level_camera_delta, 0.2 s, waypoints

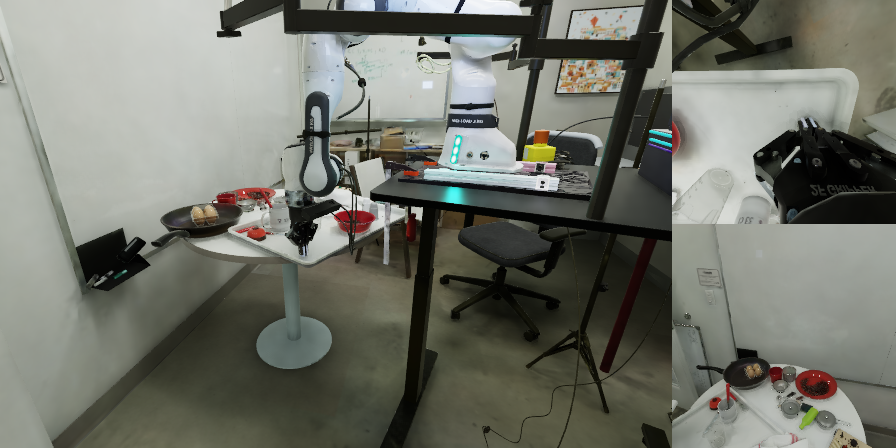R -109 451 958, 2 100 1, -66 2 -75, 4. Camera 473, 0 35 94, 100 1 0

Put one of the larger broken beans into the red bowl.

R542457560499500501496
